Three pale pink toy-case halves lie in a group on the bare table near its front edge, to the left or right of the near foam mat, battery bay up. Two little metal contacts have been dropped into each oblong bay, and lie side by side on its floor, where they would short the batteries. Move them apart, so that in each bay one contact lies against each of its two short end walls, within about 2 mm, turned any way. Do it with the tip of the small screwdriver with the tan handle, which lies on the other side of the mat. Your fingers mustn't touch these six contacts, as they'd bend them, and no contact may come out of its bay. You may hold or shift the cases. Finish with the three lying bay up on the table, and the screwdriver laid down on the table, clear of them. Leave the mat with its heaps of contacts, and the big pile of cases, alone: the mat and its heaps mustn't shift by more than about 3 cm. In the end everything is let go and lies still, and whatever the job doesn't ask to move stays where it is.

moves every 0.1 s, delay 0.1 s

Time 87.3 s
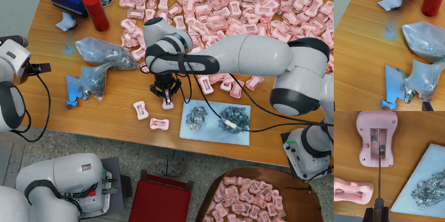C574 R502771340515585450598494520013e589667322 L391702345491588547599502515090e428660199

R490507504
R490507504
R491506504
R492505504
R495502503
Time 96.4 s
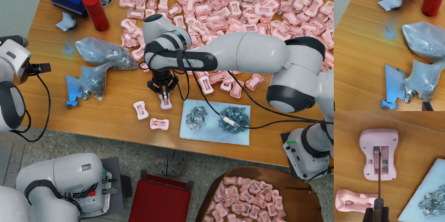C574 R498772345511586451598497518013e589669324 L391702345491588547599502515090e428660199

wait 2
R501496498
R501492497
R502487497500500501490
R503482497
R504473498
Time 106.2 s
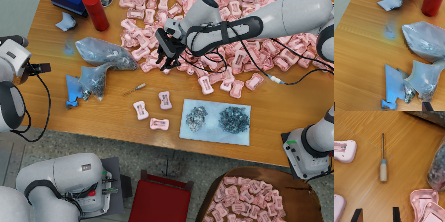C574 R492767379449581472453501588035e621660351 L391702345491588547599502515090e428660199

hold
hold
hold
hold
hold
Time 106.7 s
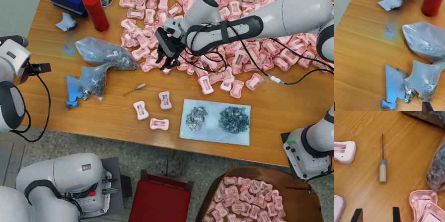C574 R492767379449581472453501588035e621660351 L391702345491588547599502515090e428660199

hold
hold
hold
hold
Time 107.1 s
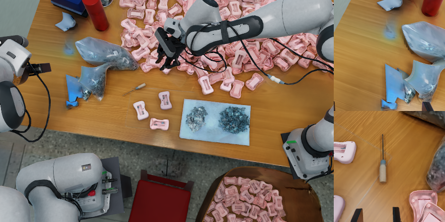C574 R492767379449581472453501588035e620660351 L391702345491588547599502515090e428660199

hold
hold
hold
hold
hold
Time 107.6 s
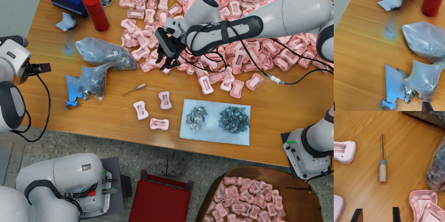C574 R492767379449581472453501588035e620660351 L391702345491588547599502515090e428660199

done
